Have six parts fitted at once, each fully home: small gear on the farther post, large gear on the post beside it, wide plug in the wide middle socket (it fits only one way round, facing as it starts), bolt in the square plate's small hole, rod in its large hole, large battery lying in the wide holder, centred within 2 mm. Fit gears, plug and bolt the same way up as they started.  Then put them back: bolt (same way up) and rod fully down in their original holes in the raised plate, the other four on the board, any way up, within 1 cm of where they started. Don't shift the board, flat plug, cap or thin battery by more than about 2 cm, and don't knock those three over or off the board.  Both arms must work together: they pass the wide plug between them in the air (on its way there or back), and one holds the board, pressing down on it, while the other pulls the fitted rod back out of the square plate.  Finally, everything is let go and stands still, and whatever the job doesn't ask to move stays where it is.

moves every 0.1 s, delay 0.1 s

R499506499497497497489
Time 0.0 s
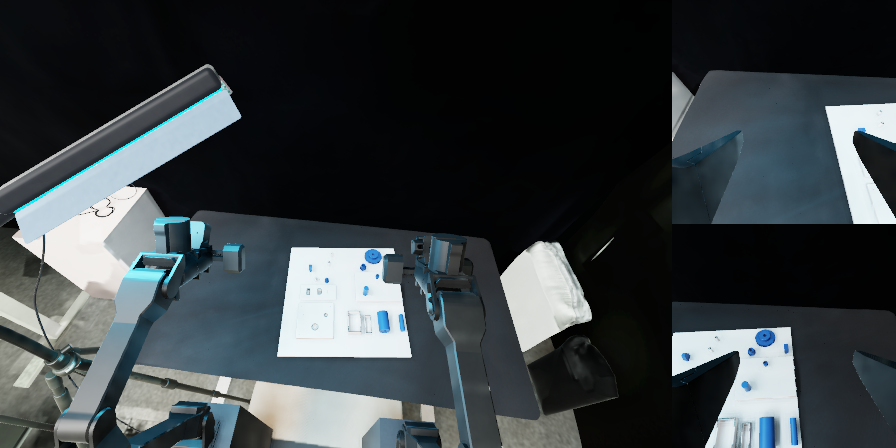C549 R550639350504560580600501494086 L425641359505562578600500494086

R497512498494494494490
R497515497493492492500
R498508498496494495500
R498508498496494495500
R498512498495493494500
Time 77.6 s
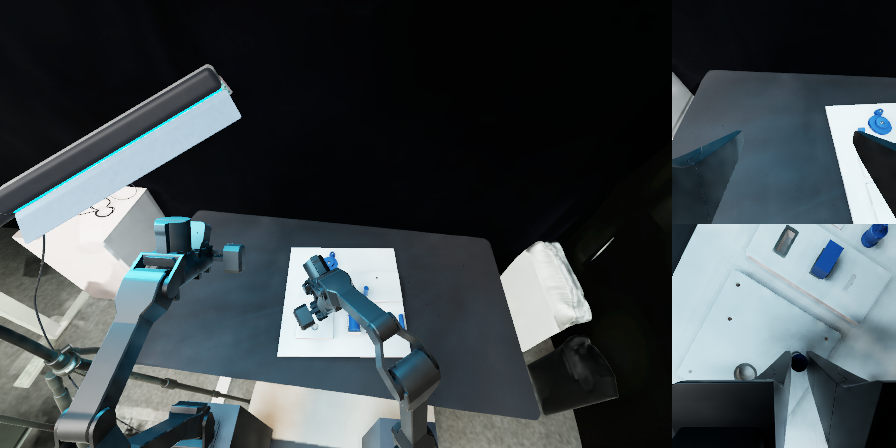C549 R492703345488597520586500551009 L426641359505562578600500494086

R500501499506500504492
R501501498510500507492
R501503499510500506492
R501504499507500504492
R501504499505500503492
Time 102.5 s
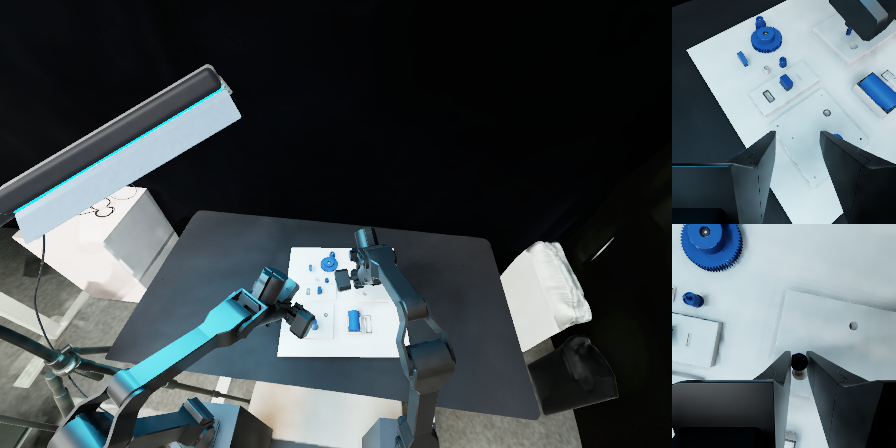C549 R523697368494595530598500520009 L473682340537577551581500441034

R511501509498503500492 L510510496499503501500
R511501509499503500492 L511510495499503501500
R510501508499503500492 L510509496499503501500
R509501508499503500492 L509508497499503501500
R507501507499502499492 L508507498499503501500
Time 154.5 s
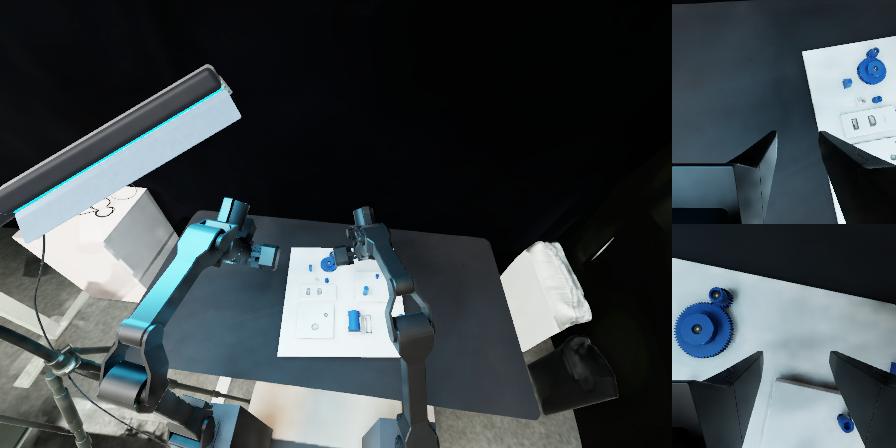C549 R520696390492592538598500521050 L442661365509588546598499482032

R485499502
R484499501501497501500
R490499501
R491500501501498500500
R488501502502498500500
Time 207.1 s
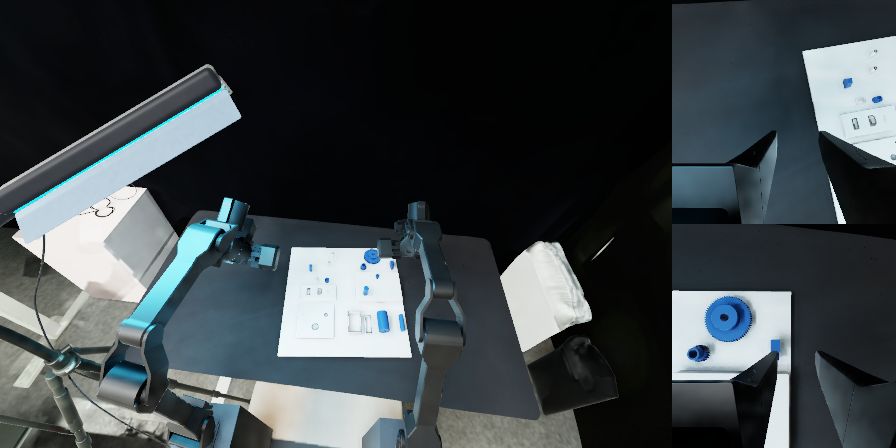C549 R556688388500592540600500500029 L442661365509588546598499482032

done
